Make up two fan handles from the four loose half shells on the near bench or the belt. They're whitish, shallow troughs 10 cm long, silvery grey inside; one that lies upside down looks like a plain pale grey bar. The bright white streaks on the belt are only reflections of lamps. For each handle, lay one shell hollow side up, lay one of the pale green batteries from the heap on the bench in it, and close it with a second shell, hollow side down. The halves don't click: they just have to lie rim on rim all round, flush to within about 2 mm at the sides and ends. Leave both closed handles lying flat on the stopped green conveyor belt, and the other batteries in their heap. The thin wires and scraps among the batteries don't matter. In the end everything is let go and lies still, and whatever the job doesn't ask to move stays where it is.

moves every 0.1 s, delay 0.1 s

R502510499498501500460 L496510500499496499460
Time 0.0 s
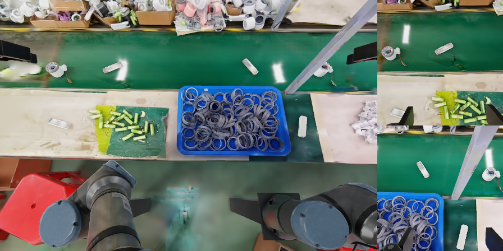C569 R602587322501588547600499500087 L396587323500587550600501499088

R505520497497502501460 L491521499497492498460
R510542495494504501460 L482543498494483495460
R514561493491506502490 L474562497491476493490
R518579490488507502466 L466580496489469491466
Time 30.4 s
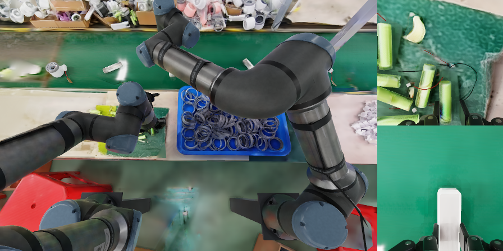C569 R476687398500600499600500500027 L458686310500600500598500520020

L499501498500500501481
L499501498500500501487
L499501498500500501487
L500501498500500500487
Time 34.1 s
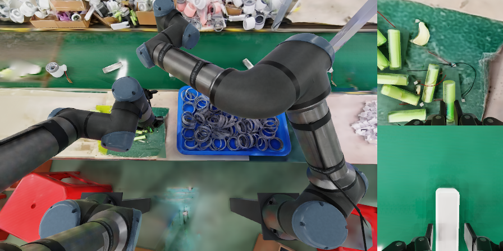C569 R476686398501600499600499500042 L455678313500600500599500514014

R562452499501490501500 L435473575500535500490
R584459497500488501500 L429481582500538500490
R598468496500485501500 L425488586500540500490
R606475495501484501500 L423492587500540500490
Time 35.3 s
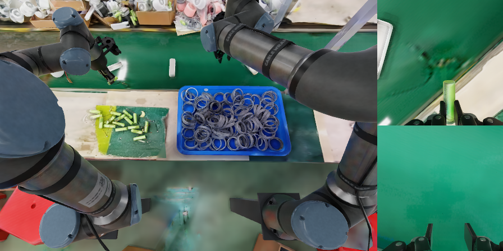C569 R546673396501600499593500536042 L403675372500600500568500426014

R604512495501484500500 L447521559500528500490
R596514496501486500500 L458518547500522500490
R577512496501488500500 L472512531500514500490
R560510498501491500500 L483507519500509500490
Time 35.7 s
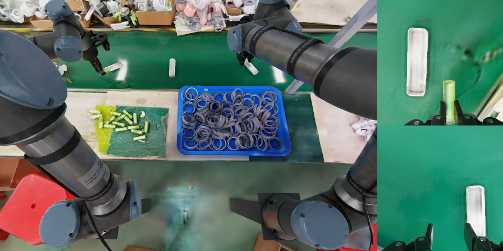C569 R571677395501600500588500548042 L391680386500600500550500413014

R539505499500494500500 L490504511500504500490
R524502499500496500500 L495502506
R513500500 L497500504
R506499500 L498500503
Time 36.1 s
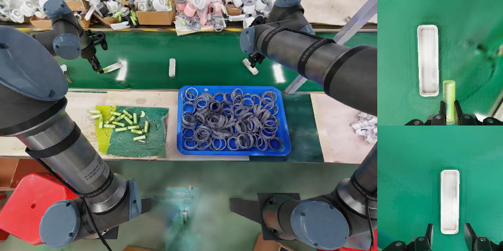C569 R580679395501600500585500552042 L389681388500600500546500411014

R503499500 L499499502
hold
hold
hold
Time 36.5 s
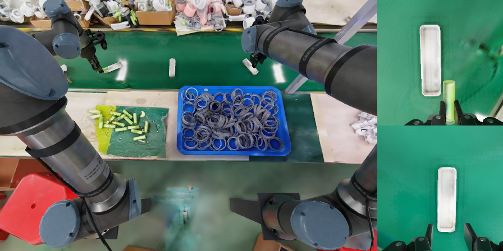C569 R581679395501600500585500553042 L389681388500600500546500411014

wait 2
R499508501 L507501507
R498518501501501500500 L513502515
R498526501 L522504526
R498533500 L530506535
R498533500 L529511533
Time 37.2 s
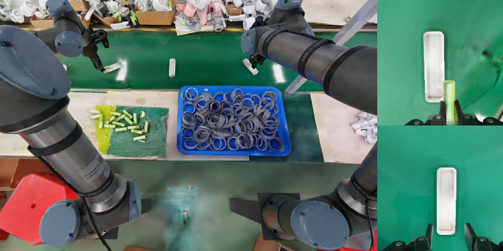C569 R580683395501600500585499552042 L392681392500600500547500412014

R499530500 L526516530
R499522500 L518518521
R500515500 L512518513
R500508499500500500460 L507513507
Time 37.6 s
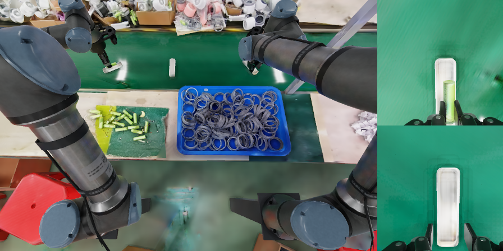C569 R580689395501600500585499552042 L397685399500600500547500412014

R500504499500500500460 L504509504
R500503499500500500460 L502505502
R499502500 L501503501
R499502500500500500465
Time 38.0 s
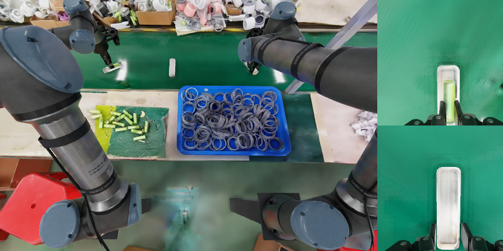C569 R580690395501600501585499552027 L398687400500600500547500412014

R499501500500500500473
R499501500499500500473
R499501500499500500473
R499491499 L501500500500501500514
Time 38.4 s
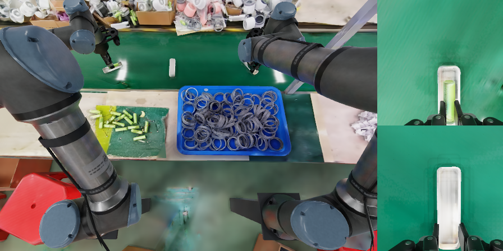C569 R580690395501600501585499552027 L398687400500600500547500411014

R499481499 L501500500500501500514
R485465503500503506490 L500499500500501500514
R471449509500506511490 L500499500500500500514
R448444516501510520490 L500489500500500500513
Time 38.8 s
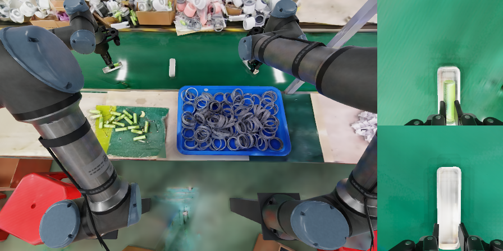C569 R579685395499600500586501551027 L398687400500600500546500411027

R430444520501513526490 L500479500
R416445516500516532490 L510460496494498494519
R407446510500518537490 L521444493489495489519
R404445498500520539490 L538435487479492480519
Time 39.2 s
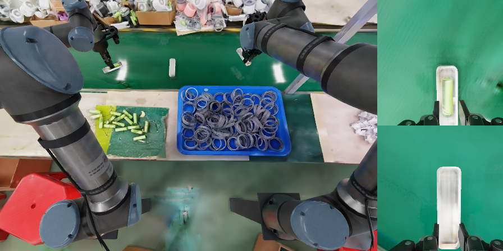C569 R562673399477597501589521541027 L400682399502600497546496411027

R403443487500520541490 L552430481472488473519
R406443473500521542490 L563428477466486468512
R409443464500520542490 L569429474462485464500
R412443456500520542490 L572428473460484463500
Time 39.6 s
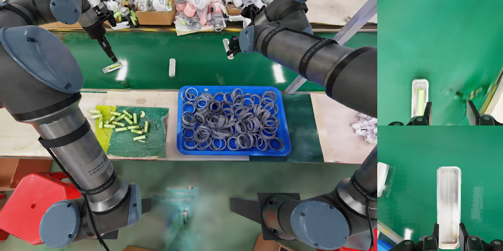C569 R539661396446584508583550525027 L412666395526593475549465420046

R414443450500520542490 L574427473459483462500
R415443448500520542490 L574426474458483462500
R416443447500520542490 L574426475458483462500
R416443448500519542490 L573426476458483461500
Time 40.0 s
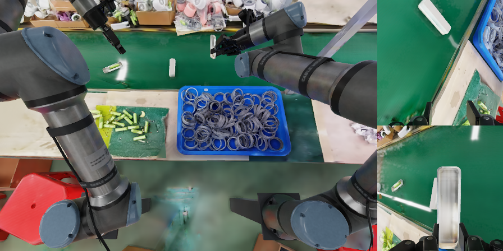C569 R518648385424561521564576512027 L431649388557567453541427445046

R416443449500519542490 L573426477458483461500
R415445452499519543490 L575429476460484463500
R414445455499519543490 L577432476461485464500
R420448460499518541490 L574446474469488472500
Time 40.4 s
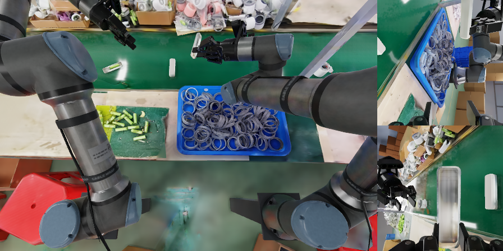C569 R497635374412533535537593504027 L449632382580526446517404479046

R426452466499517538490 L570458473476490479500
R441461473499513530490 L557474476484493487500
R454469480499511524490 L546484478491496492500
R470480487499507516490 L530491484495498496500
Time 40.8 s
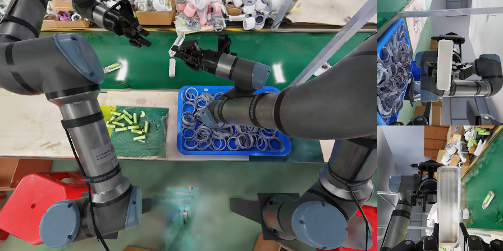C569 R480624366412507547509600501027 L465622376586502449501400498046

R482488492500504510490 L518495490498499498500
R491494496500502505490 L510497494
R495497498 L505498497
R498498500 L502498498
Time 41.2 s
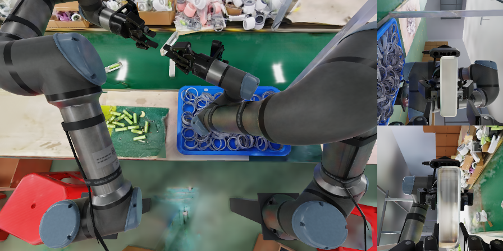C569 R476622364413501550501600500027 L469622374587500450500400500046

R498498500 L501499498
hold
hold
hold
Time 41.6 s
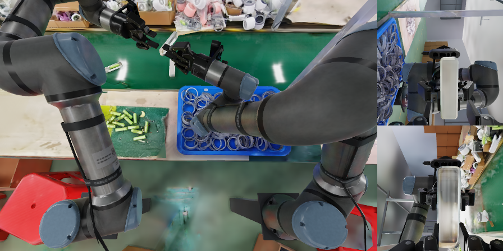C569 R476621364413500550500600500027 L469621374587500450500400500046

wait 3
L510498499
L520497498501500499500
L528497495
L533497491
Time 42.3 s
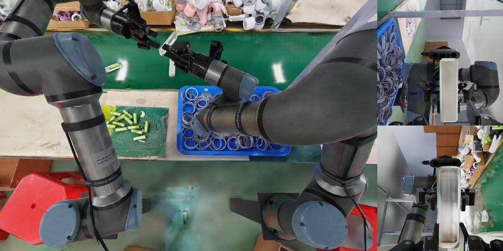C569 R476621364413500550500600500027 L472621373587500450499400499046

L531498489
L528499488
L520499491
L513500494
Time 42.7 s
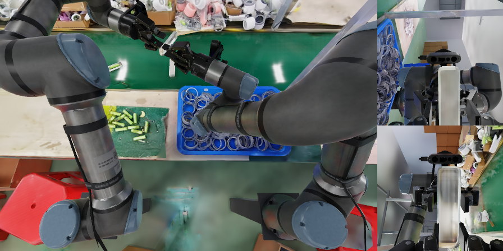C569 R476621364413500550500600500027 L479620371587500450499400499046

L507500497500500500460
L502500499500500500460
L501500500500500500460
hold
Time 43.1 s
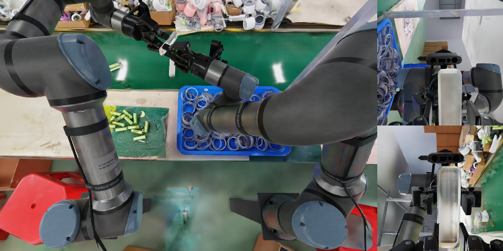C569 R476621364413500550500600500027 L481620370587500450499400499038

L500500500500500500462
L500500500500500500473
L500500500500500500473
R501501500500500500519 L500500500500500500473
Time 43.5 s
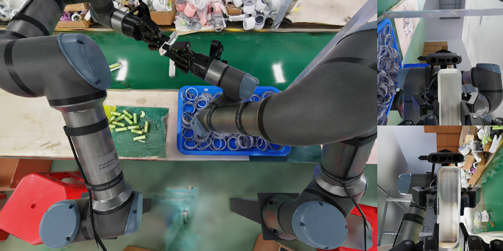C569 R476621364413500550500600500027 L481620370587500450499400499027

R501501500500500500519
R510501495500500500519
R519501489500500500519 L499500501
R536505483498499495519 L490500506
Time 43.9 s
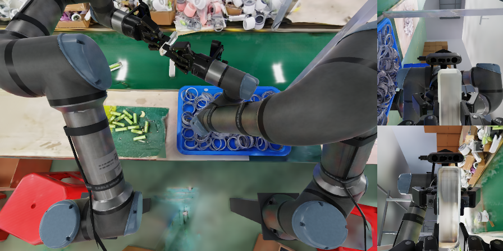C569 R477622364413500550500600500040 L481620370587500450499400499027

R550508479497497489506 L480501511
R549519490493494476524 L460512515508503507490
R543529502490490464524 L442524518515505514490
R536537513487488455524 L427539518523509522490
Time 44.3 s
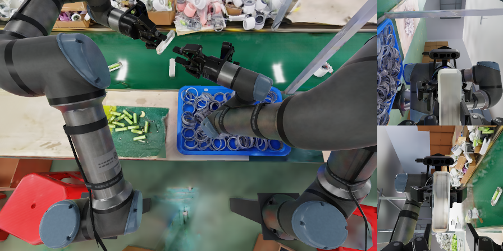C569 R488624361413513547513599497046 L475622372586503449501400496027

R530542521485486449524 L416549517530511528490
R528543524484485446517 L410555516534512533490
R527544527484484443500 L406559516536513535490
R528545528483483441500 L404562516537513537490
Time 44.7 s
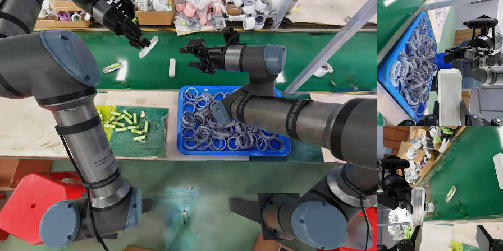C569 R493634366421550536550586490070 L455634376576535446522407471027

R530547530482482438500 L403562517538513537490
R532548530481481435500 L403562517538513537490
R534548531481481433500 L403561517538513537490
R533545528481481435500 L402560517538513537490
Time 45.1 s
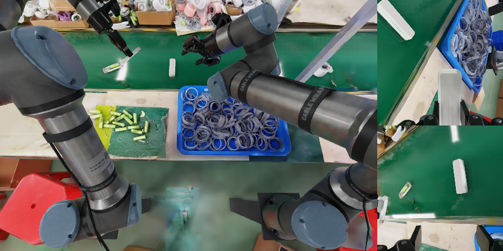C569 R498644374446581521581557489070 L433649379554572456542431441027

R532542526482482439500 L402560516538514537490
R527533521485484449500 L403559516538514537490
R522524516488487460500 L404559515538514537490
R514515509492492474500 L418559513532511531490
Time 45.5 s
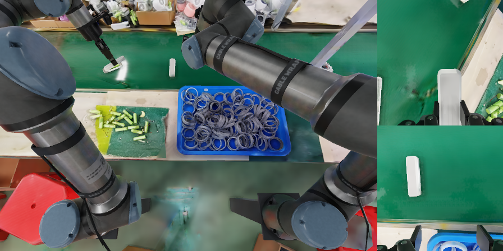C569 R505654380487599504599513496070 L409664383524595478549469419027

R508508505495495485500 L432560510526509526490
R504505503498497492500 L454552506518506518490
R502503501499499496500 L471545503511504511490
L484531501506502506490
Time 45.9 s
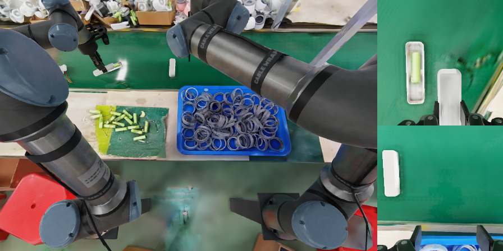C569 R507656381499600500600501500070 L394677386503600498547496412027

L492521500503501503490
L496513499
L498507499
L499505499
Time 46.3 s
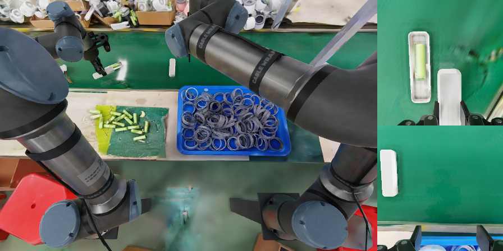C569 R507656381500600500600500500070 L392682386500600500546500411027

L499504499
L499503499
hold
hold
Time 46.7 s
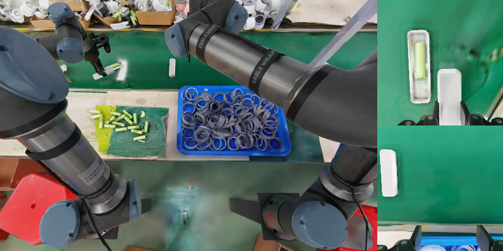C569 R507656381500600500600500500070 L392682386500600500546500411027

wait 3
L505499511
L510500521
L516501535
L520501546
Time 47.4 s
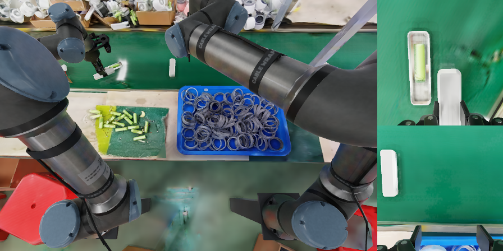C569 R507656381500600500600500500070 L393683388500600500546500411027

L519505543
L517509538
L512507527
L508505517
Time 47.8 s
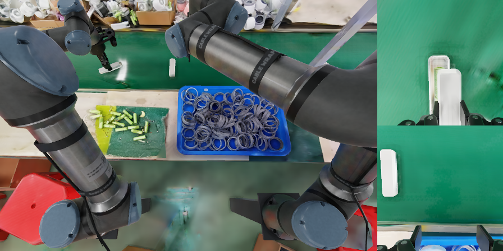C569 R507656381500600500600500500070 L397685397500600500546500411027

L505502510
L503500506
L502499504
L501499503
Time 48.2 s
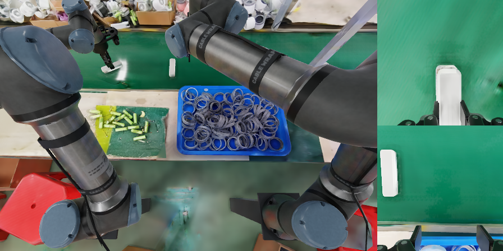C569 R507656381500600500600500500070 L398686399500600500546500411027

L501499502
hold
hold
hold
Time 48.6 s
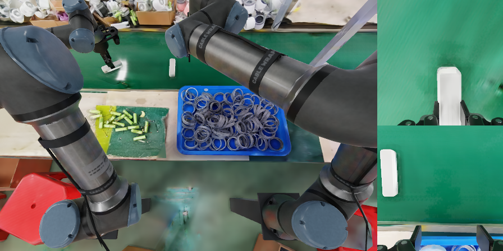C569 R507656381500600500600500500070 L399686400500600500546500411027

hold
L499501500
L500502500
L500502500
L500503500
L500504499
L500504499
L500503499
L500503499
L500503498
L500502498
L500502498
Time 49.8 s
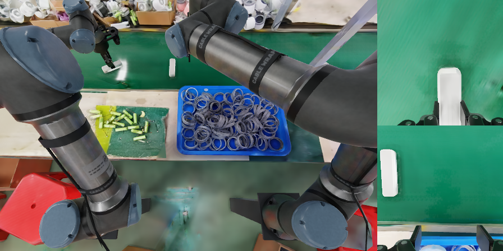C569 R507656381500600500600500500070 L399686400500600500546500411027

hold
hold
hold
hold
L500499500500500500515
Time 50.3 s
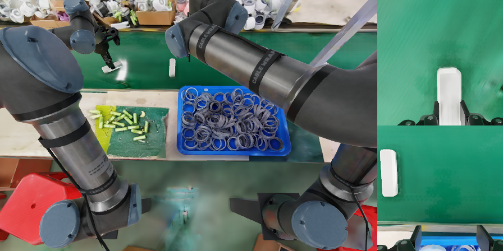C569 R507656381500600500600500500070 L399687400500600500546500411027

L500499500500500500515
L500499501500500500515
L500499501500500500515
L500488501500500500515
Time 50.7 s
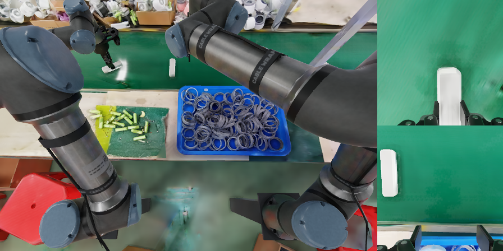C569 R507656381500600500600500500070 L399687400500600500546500411041

L500477501
L494454499500500500528
L488434497501500500528
L481425493501500500528
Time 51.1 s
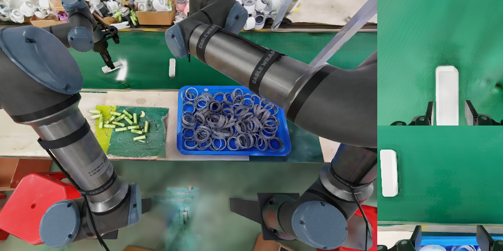C569 R507656381500600500600500500070 L398681399500600499546499411042

L476421490501500501528
L478432490501500501521
L481444492501500501506
L486462494
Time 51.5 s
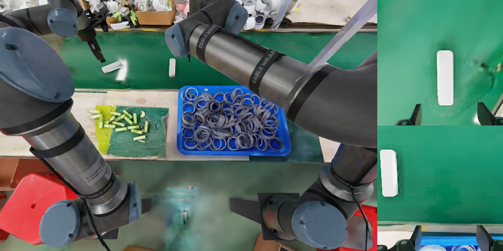C569 R507656381500600500600500500070 L393664397500600499546499411070

L491476497
L495486499
L497491501
L498494501
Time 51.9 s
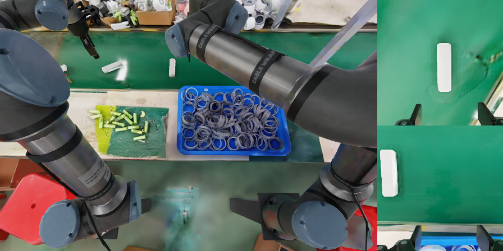C569 R507656381500600500600500500070 L391659396500600499546500411071

L499496502
L500497501
hold
hold
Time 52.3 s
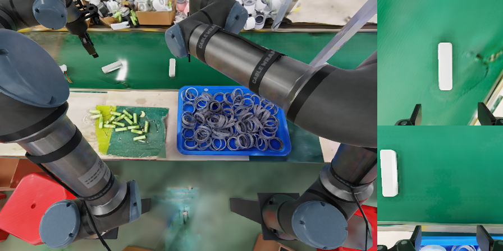C569 R507656381500600500600500500070 L391658396500600500546500411071

hold
hold
hold
hold
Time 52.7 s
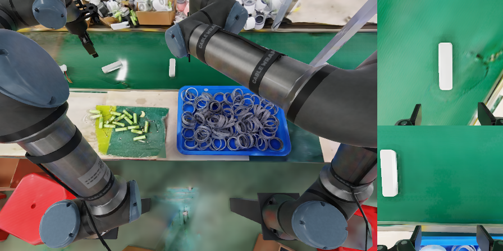C569 R507656381500600500600500500070 L391657396500600500546500411071

hold
hold
hold
hold
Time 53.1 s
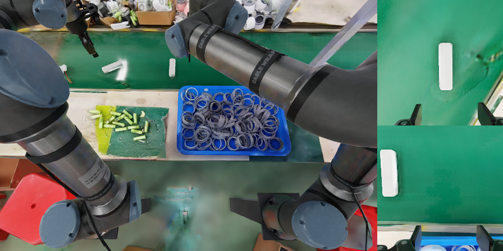C569 R507656381500600500600500500070 L391657396500600500546501411071

hold
hold
hold
hold
